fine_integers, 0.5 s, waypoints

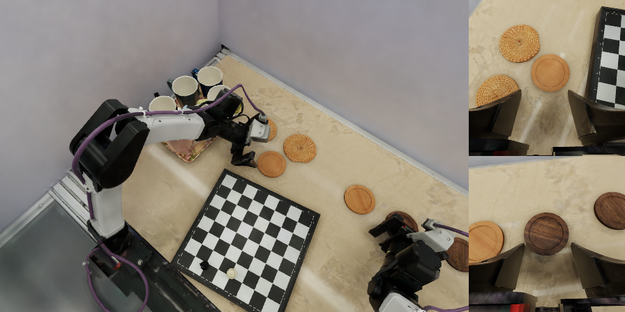R 503 -299 24, 89 -11 -44, -12 -99 1, 88. L 454 160 49, 36 -77 -53, -91 -42 -2, 88. Camera 142 -1 762, 32 27 -91, 62 -78 -1
50252,-29898,2410,25995,-1531,16246,8800,45354,16003,4921,19902,-12917,11221,8836

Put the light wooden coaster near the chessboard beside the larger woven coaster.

47777,-28894,7584,26204,-1127,16337,8860,45160,14831,2065,19442,-12946,11119,8860
